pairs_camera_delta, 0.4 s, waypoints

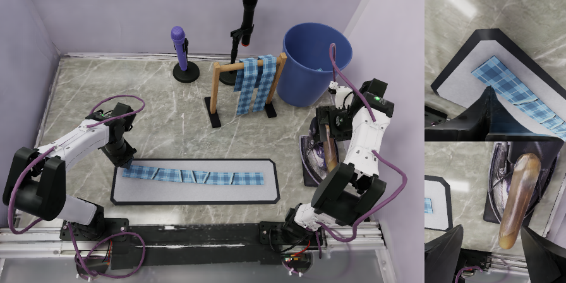R 361 -15 950, -17 9 98, 98 -8 17, 76. L -287 77 1004, -17 38 91, 72 -58 38, 0. Camera 980, 6 -49 -87

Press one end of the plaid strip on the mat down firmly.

R: position x=+33 y=-18 z=+10 rotation rx=-0.7 ry=+8.1 rz=+8.3 grip=+1 | L: position x=+0 y=+0 z=+0 rotation rx=+0.1 ry=+0.0 rz=+0.0
